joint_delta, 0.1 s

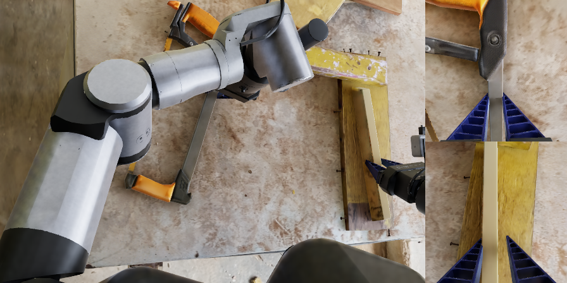R joints -18 -55 -12 -100 -66 81 -108, 445 -384 44, 52 25 -82, 43 -90 0, 36. L joints -83 17 -51 -55 62 93 40, 463 6 16, 10 0 -99, -2 -100 0, 22. Camera 83 238 863, 30 -28 -91, 25 -90 36

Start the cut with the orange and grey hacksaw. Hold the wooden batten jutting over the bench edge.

R500500500500500500500464 L500500500500500500500478
